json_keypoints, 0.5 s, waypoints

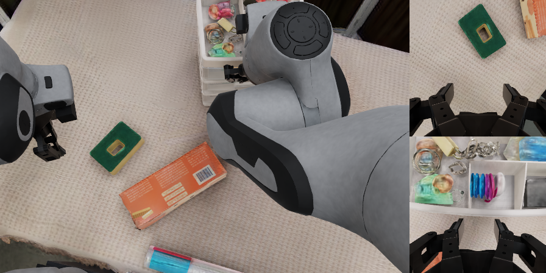R 508 -32 179, 33 10 -94, 33 -94 1, 44. L 311 326 150, 0 0 -100, -88 -47 0, 71. Camera 131 -15 843, 33 7 -94, 22 -98 0
{"right": {"points": [469.2, -44.1, 291.6, 497.8, -1.8, 178.4, 518.8, -62.4, 179.3]}, "left": {"points": [311.3, 326.3, 270.3, 271.0, 304.8, 150.5, 351.0, 347.1, 150.2]}}

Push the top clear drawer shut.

{"right": {"points": [475.4, -45.2, 289.4, 506.2, -1.8, 177.2, 525.6, -62.9, 177.2]}, "left": {"points": [311.3, 326.3, 270.3, 271.3, 305.0, 150.5, 350.8, 347.0, 150.2]}}
